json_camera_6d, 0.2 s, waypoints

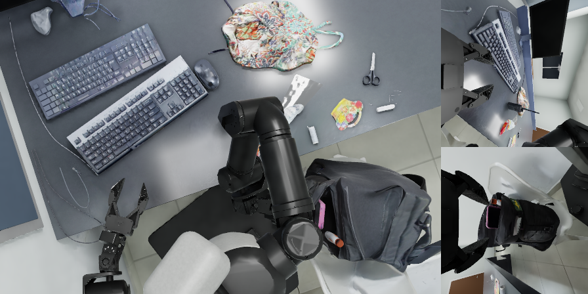R 286 202 1361, 84 14 52, 11 -99 9, 92. L -273 112 1334, 23 -92 32, 97 24 -1, 58. Camera 1432, 0 -3 -100
{"right": {"position": [0.286, 0.202, 1.361], "rotation": [-0.530, 0.020, 0.848, 0.109, -0.990, 0.092], "gripper": 0.092}, "left": {"position": [-0.273, 0.112, 1.334], "rotation": [0.070, -0.308, -0.949, 0.971, 0.239, -0.006], "gripper": 0.058}}

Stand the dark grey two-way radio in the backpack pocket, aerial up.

{"right": {"position": [0.273, 0.167, 1.354], "rotation": [-0.719, 0.069, 0.692, 0.084, -0.979, 0.186], "gripper": 0.092}, "left": {"position": [-0.273, 0.112, 1.334], "rotation": [0.070, -0.307, -0.949, 0.971, 0.238, -0.005], "gripper": 0.059}}
